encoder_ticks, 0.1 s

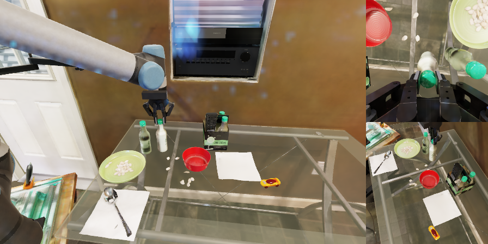R joints -167 -75 102 243 -90 127, 511 260 166, 1 0 -100, -91 40 -1, 23. Camera 342 -405 549, 33 80 -50, 92 -39 -1
153,1189,3213,4810,1021,3496,23

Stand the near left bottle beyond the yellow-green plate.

151,1192,3216,4808,1025,3494,43
